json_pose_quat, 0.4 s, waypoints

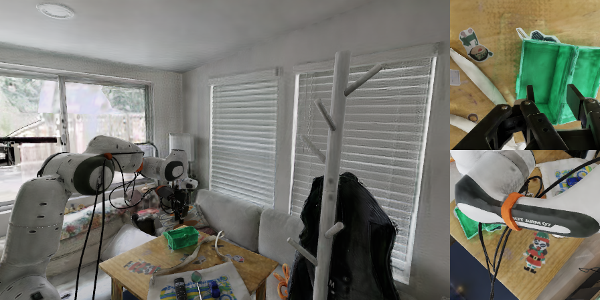R 598 212 133, 3 4 -100, 8 100 4, 40. Camera -36 -735 621, 70 71 -13, 71 -70 2
{"arm": {"position": [0.598, 0.212, 0.133], "rotation": [0.015, 0.038, 0.999, 0.020], "gripper": 0.040}}

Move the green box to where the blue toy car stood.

{"arm": {"position": [0.631, 0.255, 0.134], "rotation": [0.002, 0.123, 0.992, -0.003]}}
